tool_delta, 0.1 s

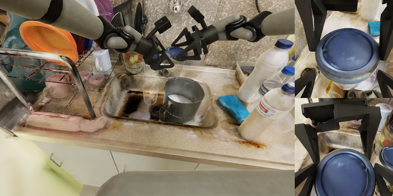R 111 256 493, -88 47 -6, -8 -2 100, 84. L 77 283 487, 82 53 23, 24 6 -97, 89. Base. Camera 462, 1 72 70, 100 -1 0

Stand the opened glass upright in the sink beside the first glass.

R500500500500500500484 L487511537496502498501 B500500499
